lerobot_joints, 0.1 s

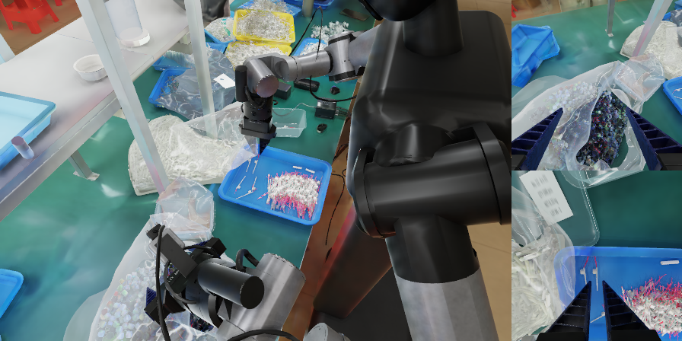R joints -40 -41 38 -95 -52 90 39, 351 -183 55, 0 1 -100, -100 -9 0, 19. L joints 25 37 27 -141 56 60 97, 337 329 234, 77 -20 -61, -27 -96 -2, 103. Camera 99 483 819, 23 -59 -77, -93 -36 0
{"right_j1.pos": -39.9, "right_j2.pos": -40.8, "right_j3.pos": 37.8, "right_j4.pos": -94.8, "right_j5.pos": -52.4, "right_j6.pos": 89.7, "right_j7.pos": 38.6, "right_grip.pos": 19, "left_j1.pos": 25.2, "left_j2.pos": 37.1, "left_j3.pos": 26.8, "left_j4.pos": -141.3, "left_j5.pos": 55.9, "left_j6.pos": 59.9, "left_j7.pos": 97.4, "left_grip.pos": 100}

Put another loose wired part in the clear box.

{"right_j1.pos": -40.2, "right_j2.pos": -38.6, "right_j3.pos": 39.5, "right_j4.pos": -92.0, "right_j5.pos": -50.2, "right_j6.pos": 88.0, "right_j7.pos": 38.8, "right_grip.pos": 19, "left_j1.pos": 25.2, "left_j2.pos": 37.1, "left_j3.pos": 26.8, "left_j4.pos": -141.3, "left_j5.pos": 55.9, "left_j6.pos": 59.9, "left_j7.pos": 97.4, "left_grip.pos": 100}
